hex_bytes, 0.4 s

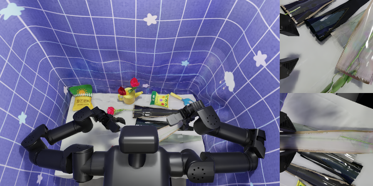R 249 988 351, -1 100 1, -39 -2 92, 45. L -120 1143 388, 44 89 10, -63 39 -67, 51. Camera 1235, 1 87 50, 100 -1 0

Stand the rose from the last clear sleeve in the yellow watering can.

6F166E96C7EE8D08F2FFF8F48C581D7FA86662C91C
